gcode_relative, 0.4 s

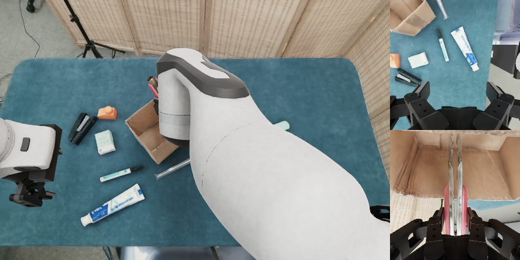R 589 43 201, 52 57 -64, -73 68 1, 33. L 336 254 318, 0 -1 -100, -100 -4 0, 85. Camera 220 -52 854, 37 0 -93, 0 -100 0

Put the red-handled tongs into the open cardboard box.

T1 G91 G1 X-3.4 Y-2.1 Z-33.2 A0.6 B-0.6 C-0.1 S0.1
